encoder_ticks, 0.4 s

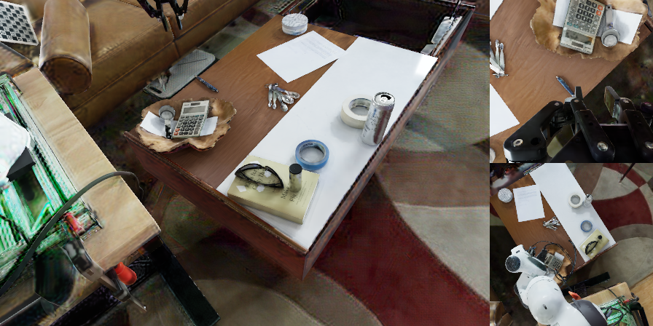R joints 6 33 15 -127 -25 157 -13, 489 204 298, -1 -3 -100, -80 60 -1, 34. Camera 153 -582 725, 32 52 -79, 77 -63 -10
2112,2421,2215,603,1769,3836,1898,34

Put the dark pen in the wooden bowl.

2145,2748,2205,922,1669,3834,1666,34
